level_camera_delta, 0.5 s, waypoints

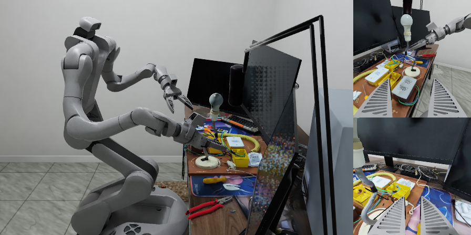R 194 594 1255, 80 47 36, 41 0 -91, 37. L 31 543 1613, 39 42 -82, -90 1 -43, 104. Base. Camera 760, 0 34 94, 100 0 0

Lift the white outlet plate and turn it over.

R500500500500500500502 L500500500500500500501 B524505500
